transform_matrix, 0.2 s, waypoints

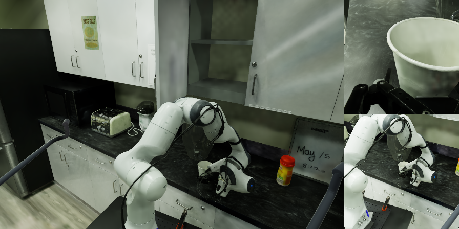R 502 -108 35, 44 82 -38, 88 -48 -1, 88. Camera -542 -394 841, 84 40 -36, 43 -90 0
matrix: 0.191 0.877 0.441 0.502 0.323 -0.480 0.815 -0.108 0.927 -0.013 -0.375 0.035; gripper: 0.088

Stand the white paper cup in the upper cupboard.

matrix: 0.185 0.878 0.441 0.501 0.325 -0.478 0.816 -0.108 0.927 -0.008 -0.374 0.035
